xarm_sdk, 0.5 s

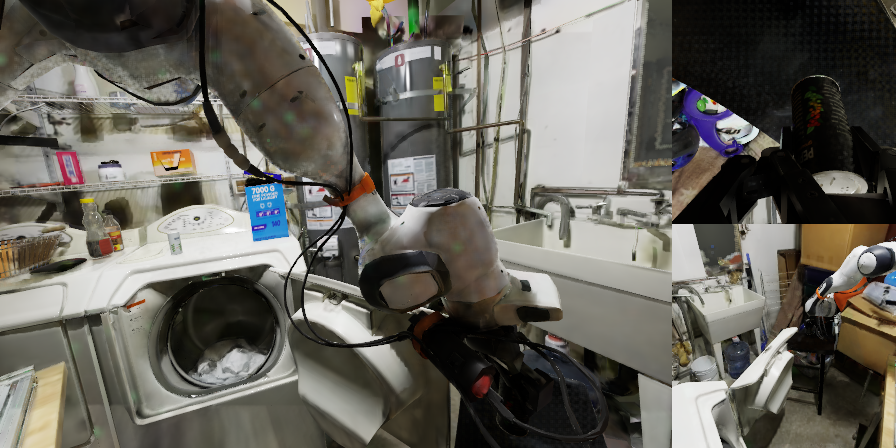R 634 -382 -93, 34 -18 -92, 45 89 0, 42. Camera 204 -483 254, 66 73 -17, 73 -68 -8
arm.set_servo_cartesian([633.6, -382.0, -93.4, -179.9, 22.5, 153.0])
arm.set_gripper_position(423)

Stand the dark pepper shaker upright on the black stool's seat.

arm.set_servo_cartesian([660.0, -404.3, -168.3, -180.0, 24.6, 151.6])
arm.set_gripper_position(20)
